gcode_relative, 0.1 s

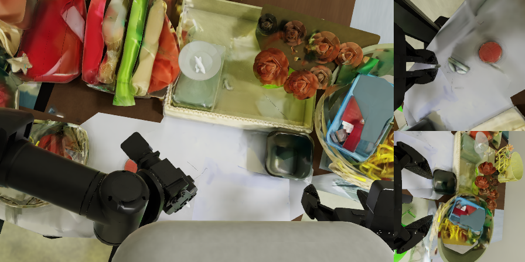R 272 -221 182, 57 10 -81, 16 -99 -1, 92. L 161 73 61, -9 -15 -98, 84 -55 1, 8. Camera 161 43 955, 19 5 -98, 27 -96 0

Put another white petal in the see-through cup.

T2 G91 G1 X1.7 Y0.1 Z0.7 A0.0 B0.0 C0.0 S0.0
